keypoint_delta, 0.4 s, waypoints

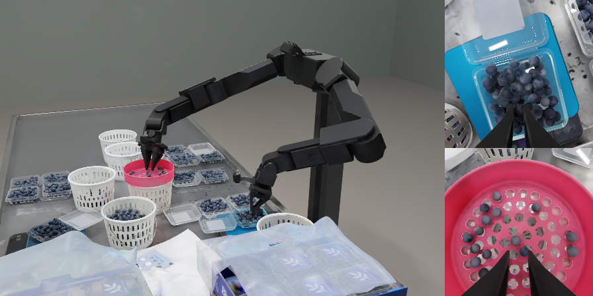R -275 700 1702, -12 85 -52, -97 2 25, 21. L 106 761 1488, -31 95 2, 5 0 100, 11. Camera 858, 0 34 94, 100 0 0

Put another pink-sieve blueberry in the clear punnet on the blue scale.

R495511496499501502491500506 L496514500501500495501500504
